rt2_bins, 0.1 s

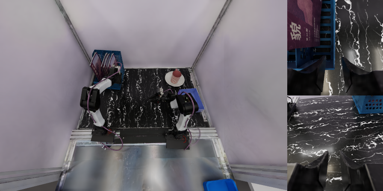R 279 -68 106, 5 100 -4, 100 -5 -4, 23. L 464 241 114, 71 -2 -70, -2 -100 0, 33. Camera -189 -31 975, 50 2 -86, 5 -100 1

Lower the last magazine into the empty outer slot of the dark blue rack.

0 128 128 128 128 128 128 187 128 128 122 128 130 128 157
